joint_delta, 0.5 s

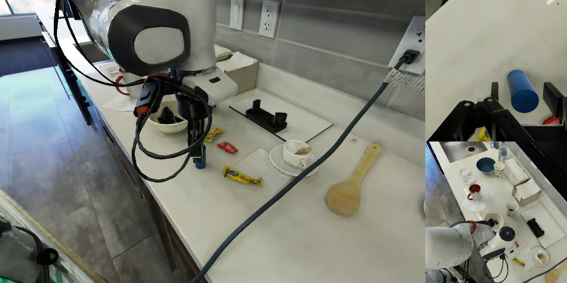R joints -12 -1 -13 -152 -2 153 37, 384 -175 50, 0 0 -100, 86 51 0, 52. Camera 80 -399 393, 66 40 -64, 51 -86 0

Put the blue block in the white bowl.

R500504500507499496503501
